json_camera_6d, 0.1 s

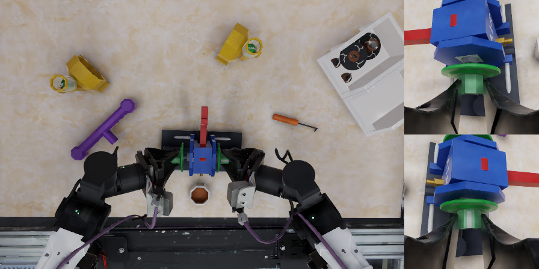R 55 59 701, -91 -22 35, 5 -90 -44, 28. L -66 59 695, 90 -17 41, -3 90 43, 28. Camera 783, 3 11 -99
{"right": {"position": [0.055, 0.059, 0.701], "rotation": [-0.414, 0.386, -0.824, 0.048, -0.895, -0.443], "gripper": 0.028}, "left": {"position": [-0.066, 0.059, 0.695], "rotation": [0.440, 0.400, -0.804, -0.027, 0.901, 0.433], "gripper": 0.028}}

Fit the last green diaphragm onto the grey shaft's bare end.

{"right": {"position": [0.055, 0.059, 0.701], "rotation": [-0.414, 0.387, -0.824, 0.047, -0.895, -0.444], "gripper": 0.000}, "left": {"position": [-0.063, 0.058, 0.696], "rotation": [0.440, 0.407, -0.800, -0.031, 0.898, 0.440], "gripper": 0.000}}
